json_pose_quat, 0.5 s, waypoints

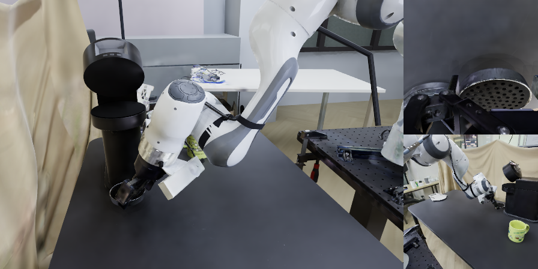R 783 -17 27, 38 -30 -88, 64 77 1, 83. Camera 719 602 460, -16 -90 -39, -98 17 0
{"arm": {"position": [0.783, -0.017, 0.027], "rotation": [0.236, 0.328, 0.911, -0.079], "gripper": 0.083}}

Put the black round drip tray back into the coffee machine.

{"arm": {"position": [0.783, -0.017, 0.024], "rotation": [0.236, 0.329, 0.911, -0.078], "gripper": 0.048}}
